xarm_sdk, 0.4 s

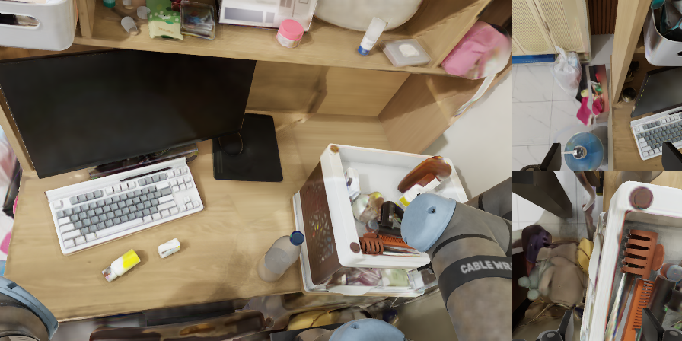R 179 -525 330, 6 -1 -100, 100 5 6, 64. L 373 368 627, 49 2 -87, 2 -100 -1, 88. Camera -7 10 947, 51 -29 -81, -16 -96 24
right.set_servo_cartesian([178.7, -525.3, 329.7, 176.8, 1.0, 92.8])
right.set_gripper_position(620)
left.set_servo_cartesian([372.5, 368.3, 626.5, -179.4, -29.2, 0.7])
left.set_gripper_position(850)

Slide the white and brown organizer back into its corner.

right.set_servo_cartesian([170.3, -575.9, 323.1, 175.3, 0.0, 82.9])
right.set_gripper_position(617)
